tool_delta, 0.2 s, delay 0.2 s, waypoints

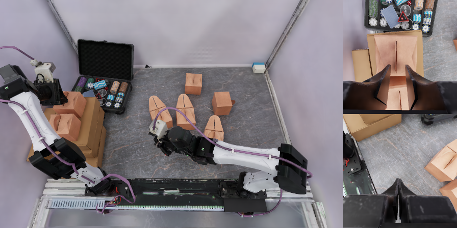R -81 763 295, -80 47 38, 44 0 90, 0. L -473 662 455, 8 76 65, 100 -6 -5, 28. Camera 952, -2 87 50, 100 2 0

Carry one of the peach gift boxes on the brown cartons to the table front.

R500499500500500500500 L516494513505508504490
